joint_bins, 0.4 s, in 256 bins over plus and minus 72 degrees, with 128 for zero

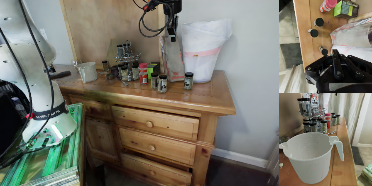R joints -15 -3 10 -117 18 124 30, 595 10 271, 23 25 -94, 64 69 33, 2. Camera 216 -591 348, 26 85 -45, 94 -33 -9

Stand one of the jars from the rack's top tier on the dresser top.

132 127 135 134 104 123 151 145
